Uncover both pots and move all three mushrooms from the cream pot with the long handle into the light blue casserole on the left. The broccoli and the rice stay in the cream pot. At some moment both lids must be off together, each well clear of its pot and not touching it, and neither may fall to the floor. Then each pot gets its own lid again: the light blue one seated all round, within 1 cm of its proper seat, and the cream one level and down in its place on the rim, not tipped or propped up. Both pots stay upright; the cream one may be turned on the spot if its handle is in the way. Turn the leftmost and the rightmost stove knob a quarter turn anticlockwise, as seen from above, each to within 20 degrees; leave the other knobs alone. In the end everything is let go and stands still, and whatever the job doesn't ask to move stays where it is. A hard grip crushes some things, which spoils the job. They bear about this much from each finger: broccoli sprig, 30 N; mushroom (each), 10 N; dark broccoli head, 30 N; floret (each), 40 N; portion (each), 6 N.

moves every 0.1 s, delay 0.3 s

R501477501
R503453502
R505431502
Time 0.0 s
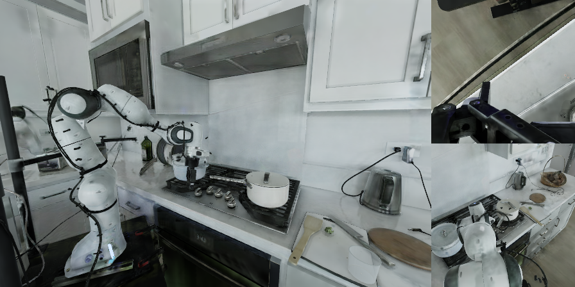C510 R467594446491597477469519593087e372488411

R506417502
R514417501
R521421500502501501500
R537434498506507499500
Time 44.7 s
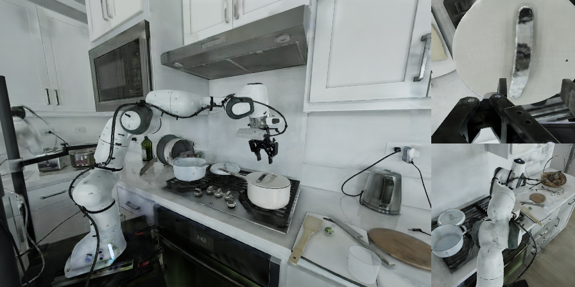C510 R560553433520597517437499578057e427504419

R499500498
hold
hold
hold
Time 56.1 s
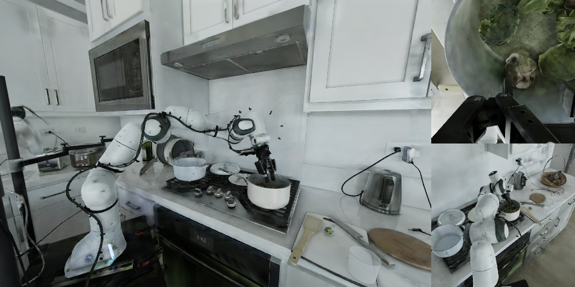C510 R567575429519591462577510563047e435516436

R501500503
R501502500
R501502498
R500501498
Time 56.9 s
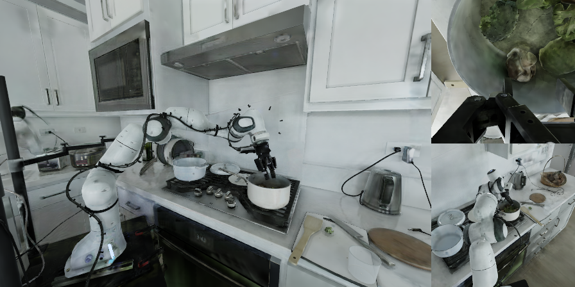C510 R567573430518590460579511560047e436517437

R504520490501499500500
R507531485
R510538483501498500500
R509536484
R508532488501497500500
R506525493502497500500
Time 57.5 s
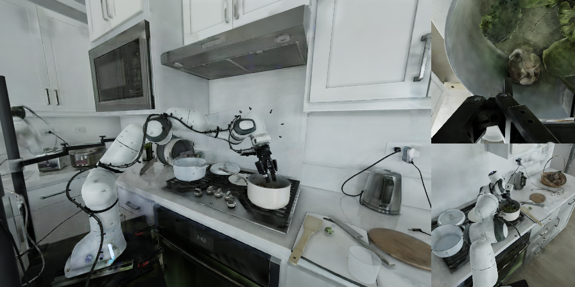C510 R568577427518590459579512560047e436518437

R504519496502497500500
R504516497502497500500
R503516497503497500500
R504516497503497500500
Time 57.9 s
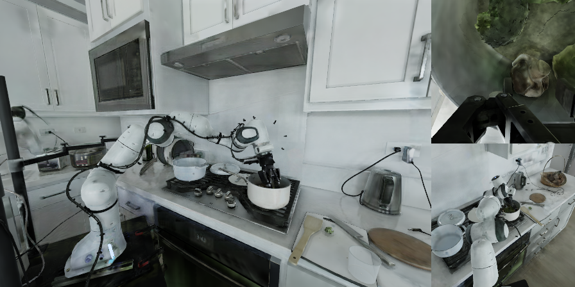C510 R570586423518589458579512560047e439520436

R504517496503497500500
R504518497503497500500
R504518498503497500500
R503515500503497500500
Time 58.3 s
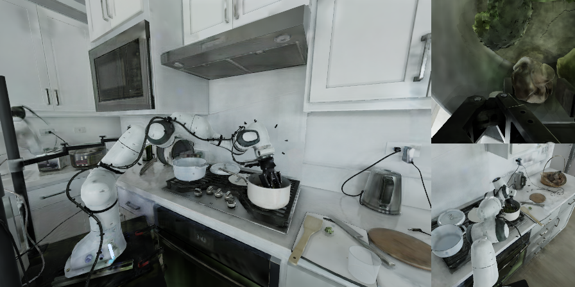C510 R571589421518589458579512560047e439521436

R502511502503497500500
R501507503503497500500
R500505503503497500500
R500505503503497500500
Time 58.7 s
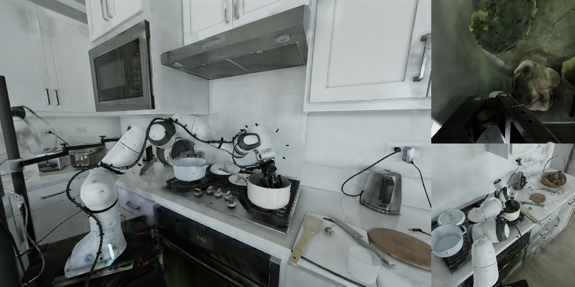C510 R572593419518589458579513560047e440522436

R499504503503498500500
R498503503503499500500
R497502503
R497501503
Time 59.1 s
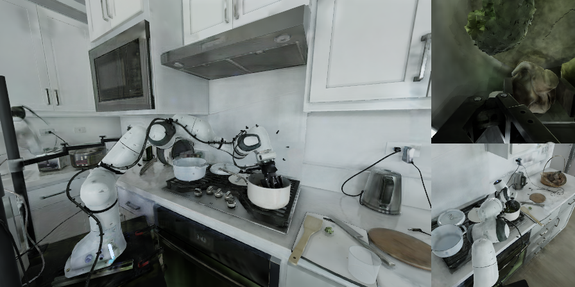C510 R572594419519589459578512561047e440522435

R497500502
R498499501
hold
hold
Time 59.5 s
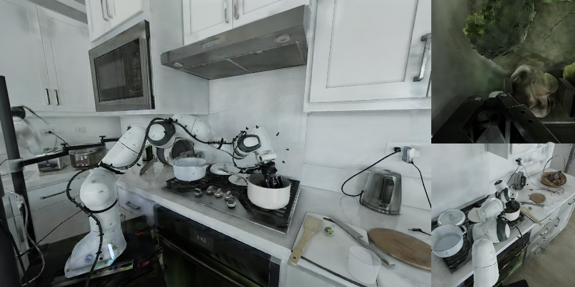C510 R572594420519590461578511562047e440521435

hold
hold
hold
hold
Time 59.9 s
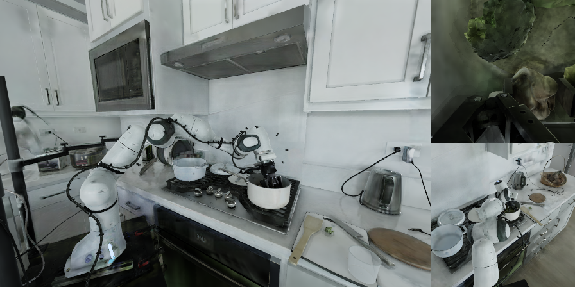C510 R572594420519590461578510562047e440521435

R500499499499500500494
R500499499499500500494
hold
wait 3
R500499499499500500506
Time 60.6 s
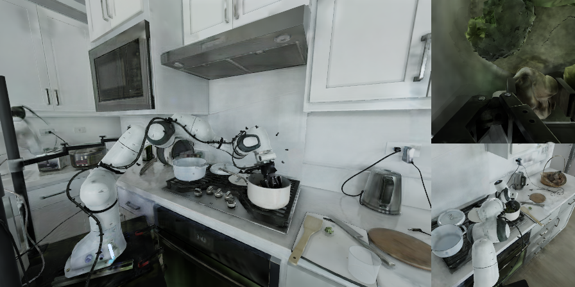C510 R572594420519590461578510562041e440520435

R500500499499500500506
R500500499499500500505
hold
hold
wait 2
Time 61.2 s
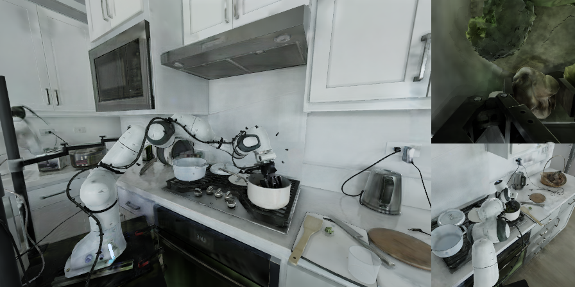C510 R572594420519590461578510562047e440520435

R500500499500500500494
R500500499500500500494
R500500499500500500495
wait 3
R500500500500500500506
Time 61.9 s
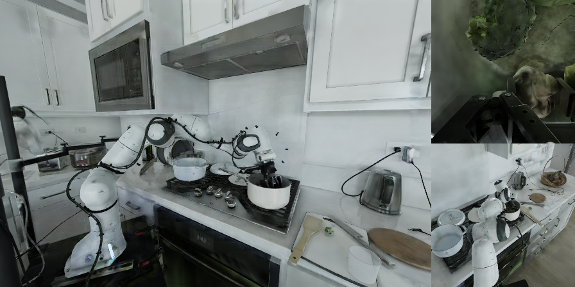C510 R572594420519590461578511562041e440520435

R500500500500500500506
R500500500500500500505
hold
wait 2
R501500500500500500493
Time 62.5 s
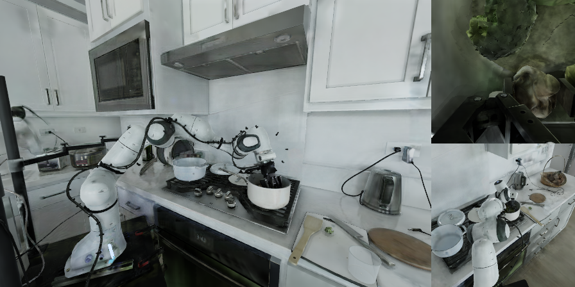C510 R572594420519590460578511562048e440520435

R501500501500500500493
R501500501500500500495
hold
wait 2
R501500500500500500506
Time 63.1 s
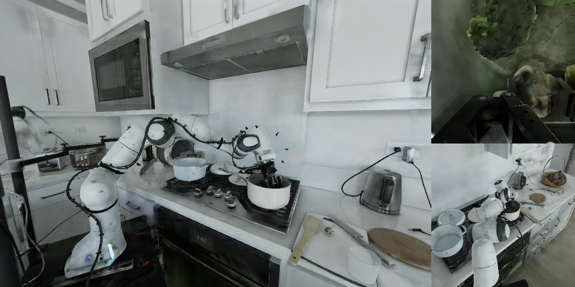C510 R572594420519590460578511562041e440520435

R501500500500500500506
R501500500500500500505
hold
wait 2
R501500500500500500493
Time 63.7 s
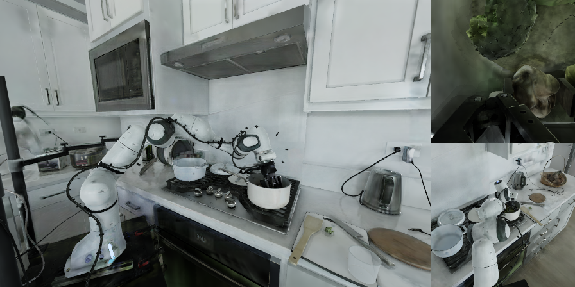C510 R572594420519590460578511562047e440520435

R501500501500500500493
R501500500500500500495
hold
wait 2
R500501500500500500506
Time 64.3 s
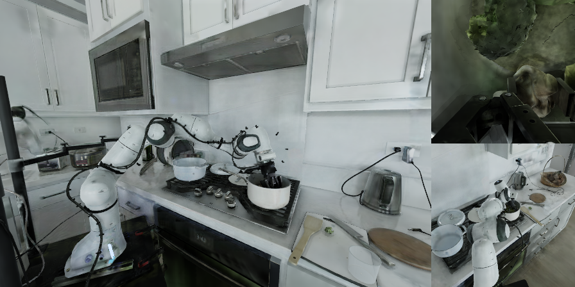C510 R572594420519590461578511562041e440520435

R500501500500500500506
R500501500500500500505
hold
hold
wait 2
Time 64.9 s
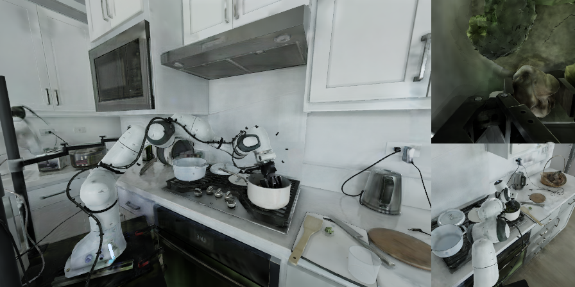C510 R572594420519590460578511562047e440520435

R500500500500500500493
R500499500500500500493
R500499500500500500495
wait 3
R499495502
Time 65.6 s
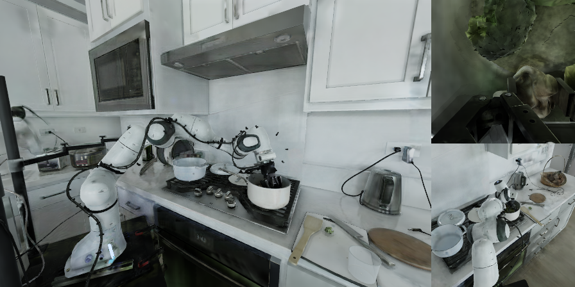C510 R572594420519590460578511562040e440521435

R498491504
R497485506
R494480508
R491474511
R489469513
R489475511
R490483507
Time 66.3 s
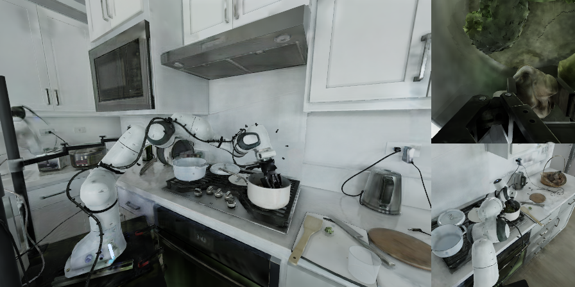C510 R572591422520590460578510562040e439520435

R491492503
R492497501
R493499501
R494499501
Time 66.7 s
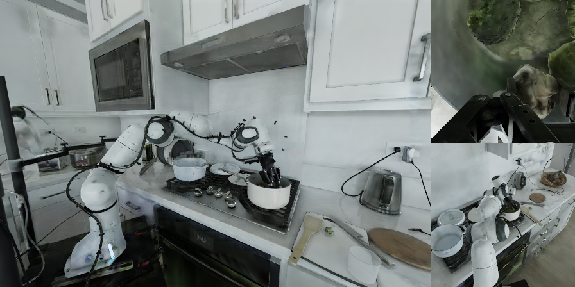C510 R571585424520590460578510562040e438519435

R495499501
R496500500
R497500499
hold
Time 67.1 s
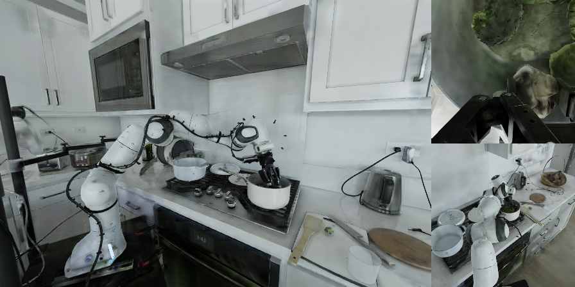C510 R570584425519590460577511562040e438519435

hold
hold
R502500500
R503500500
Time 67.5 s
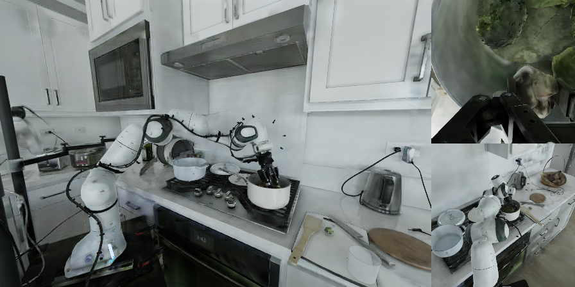C510 R569584425519590461578511562040e437518435

R503500500
R503500500
R503500500
R503500500
R503500500
R503500500
R502500500
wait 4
R497485507
R493469514
R485452519500497500500
R475441521500495501500
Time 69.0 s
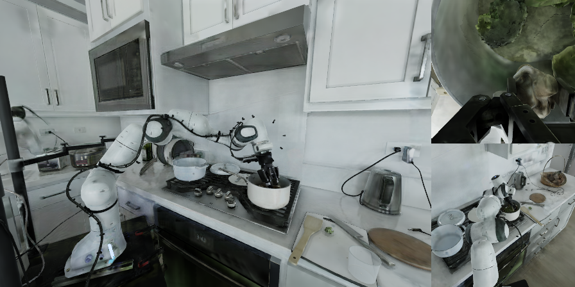C510 R569583425519590461577511562040e436517436

R459443527500487502500
R446451531500479503500
R431470539501471504500
R421487546501464504500
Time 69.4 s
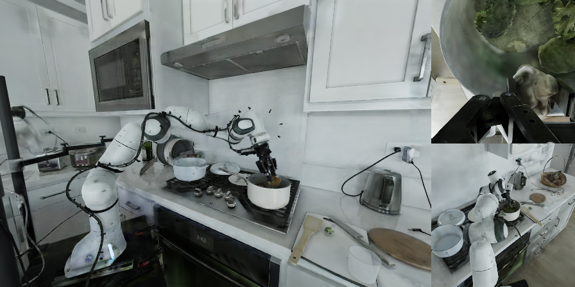C510 R567569432524589461575509566040e431512436

R414499551502460504500
R409504553502457504500
R408504553502457504500
R408502551501456503500
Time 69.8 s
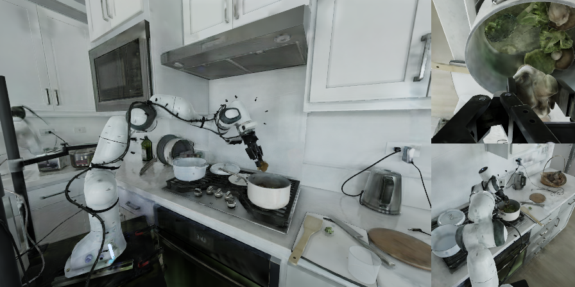C510 R553560445534588467552511584040e415500431

R410500550501457502500
R413499549501457501500
R415499549501457500500
R418500549500457500500
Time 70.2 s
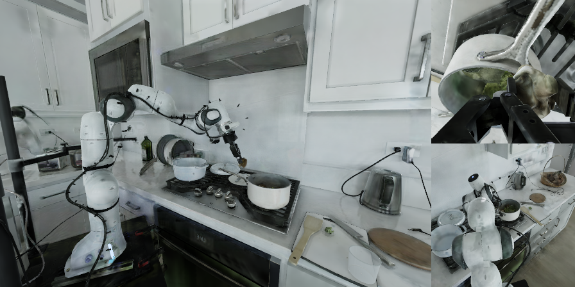C510 R533561460540590482518511598040e398491422

R419501550501457500500
R421502552501457500500
R423502552501457500500
R424502553501457500500
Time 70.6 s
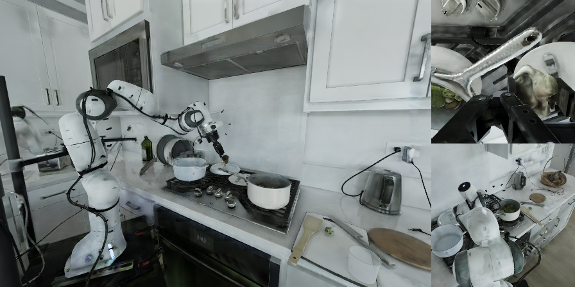C510 R511561477544590500477512597040e384488410

R426502553501458500500
R427502554502458500500
R429502554502458500500
R430502553502458500500
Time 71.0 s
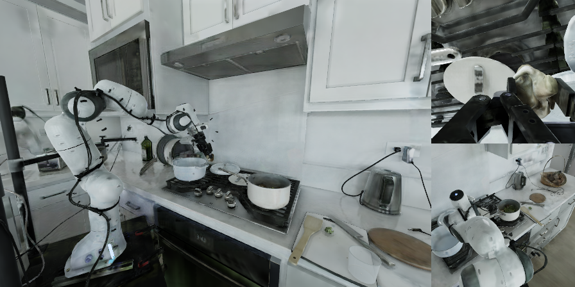C510 R490562495539590518439512578040e378488402

R442511550501462500500
R453520548501466500500
R475532540501477500500
R493542534501487500500
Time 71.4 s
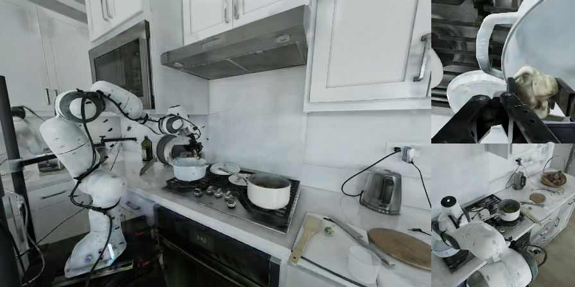C510 R469565513528590532412511546040e378489398

R507549529501494500500
R513551527500497500500
R514549525
R514546525
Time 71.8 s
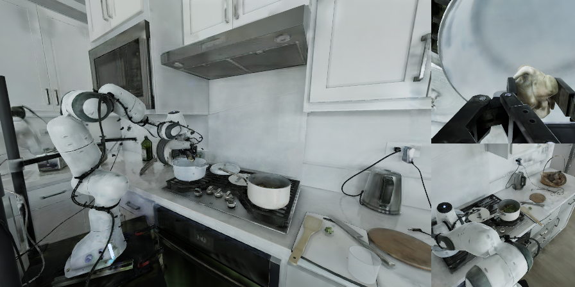C510 R459576525520590539404510525040e383489405

R513536522
R512528520
R510514515
R508504511
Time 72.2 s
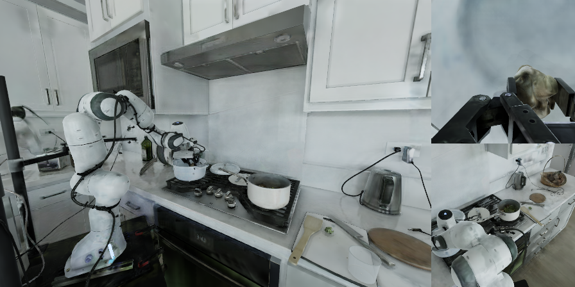C510 R462592531519590538404510525040e387488417

R506498507
R505498504
R504498503
R504498503
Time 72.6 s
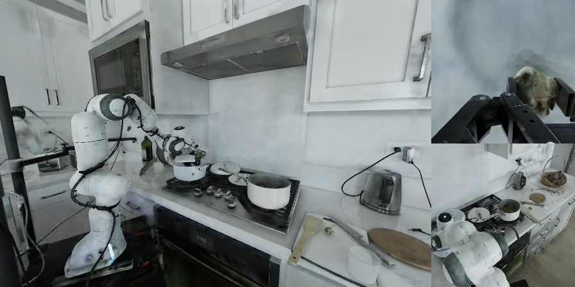C510 R463596533519590538404510525040e389489423

R502499503
R501499502
hold
hold
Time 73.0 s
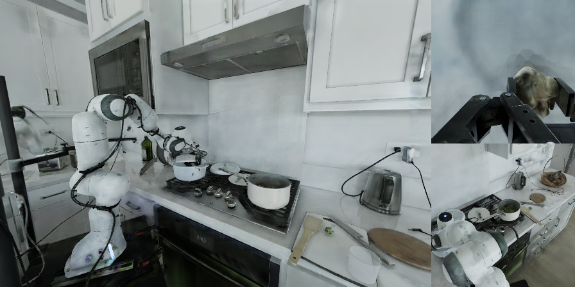C510 R464595534519590539403510524040e389489424

hold
hold
R499499499500500500518
R499499499500500500518
R499499499500500500517
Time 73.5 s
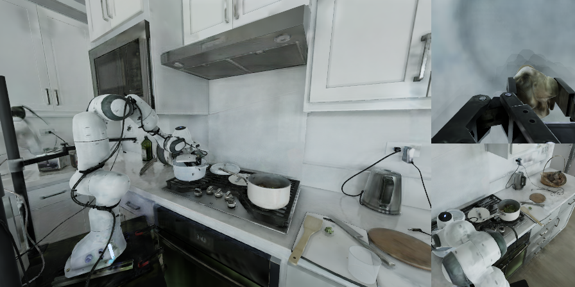C510 R465595535519590539403511524040e389489425

R499500499500500500508
hold
hold
hold
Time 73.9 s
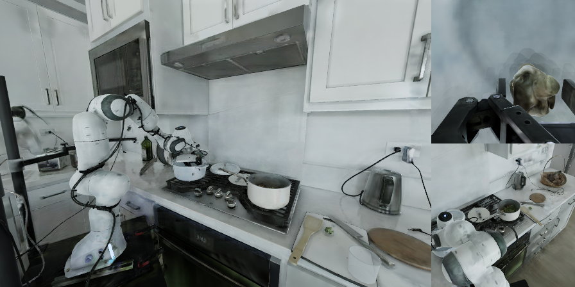C510 R465595535519590539403511524059e389489424

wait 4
R497493496
R496487494
R492469485
R488453477
R487441469
R486435463
R501442453500500501500
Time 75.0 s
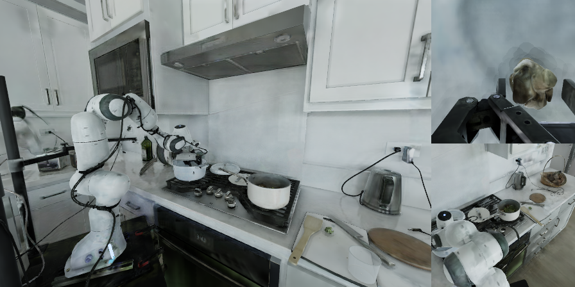C510 R464590534520590539403512523059e388489419

R516452445499499500500
R537469438498498500500
R551481436497497500500
R559488437496496500500
